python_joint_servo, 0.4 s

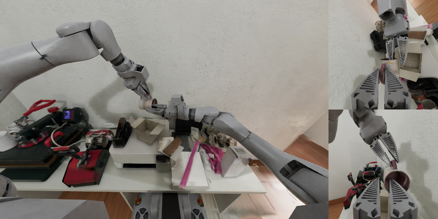R joints -50 -40 -32 -115 44 -21 28, 391 124 385, 36 93 -9, 93 -36 0, 33. L joints -16 68 66 -125 -6 33 -74, 433 138 452, 46 -32 -83, -78 31 -55, 20. Base. Camera -115 25 703, 84 2 -54, 1 -100 -1
right.servo_j([-0.864, -0.705, -0.558, -2.004, 0.772, -0.364, 0.493])
right.gripper.move(0.033)
left.servo_j([-0.284, 1.184, 1.151, -2.174, -0.113, 0.568, -1.289])
left.gripper.move(0.020)
base.move(0.000, 0.000, 0.000)

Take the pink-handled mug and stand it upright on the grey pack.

right.servo_j([-0.861, -0.698, -0.561, -1.999, 0.767, -0.366, 0.491])
right.gripper.move(0.019)
left.gripper.move(0.015)
